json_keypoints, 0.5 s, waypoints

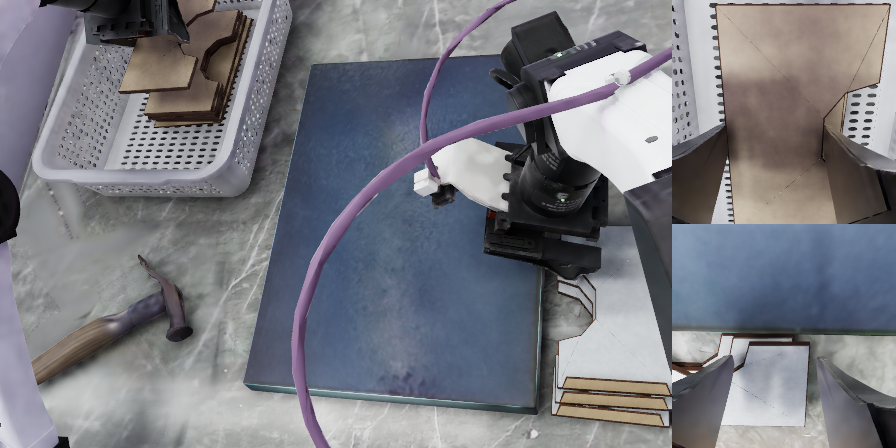R 308 -163 35, -1 30 -95, 100 -3 -2, 62. L 571 328 99, 55 -3 -84, -2 -100 2, 67. Camera -19 -189 717, 43 33 -84, 13 -95 -30
{"right": {"points": [309.4, -198.7, 149.6, 267.0, -161.8, 36.0, 348.6, -163.9, 34.2]}, "left": {"points": [505.1, 331.4, 198.8, 569.8, 284.5, 99.4, 572.0, 371.3, 97.8]}}

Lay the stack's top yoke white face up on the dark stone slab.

{"right": {"points": [310.7, -198.6, 139.5, 268.6, -162.0, 25.6, 350.6, -163.0, 24.5]}, "left": {"points": [510.9, 331.8, 162.4, 576.4, 304.4, 62.9, 577.5, 350.7, 61.6]}}
